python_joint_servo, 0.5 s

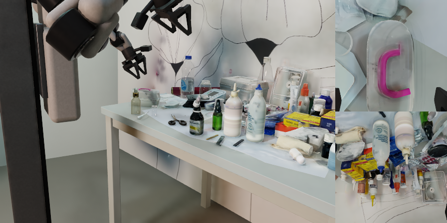R joints 51 82 115 -136 24 -66 -92, 281 -253 369, 57 1 -82, 2 100 3, 89. L joints -69 78 -89 -100 51 14 -22, 404 321 148, 41 -30 -86, -73 -68 -11, 75. Camera -205 -1116 401, 45 85 -27, 89 -46 1
right.servo_j([0.882, 1.423, 2.007, -2.370, 0.427, -1.155, -1.605])
right.gripper.move(0.089)
left.servo_j([-1.212, 1.357, -1.556, -1.738, 0.888, 0.250, -0.393])
left.gripper.move(0.075)

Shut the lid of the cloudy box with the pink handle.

finish()
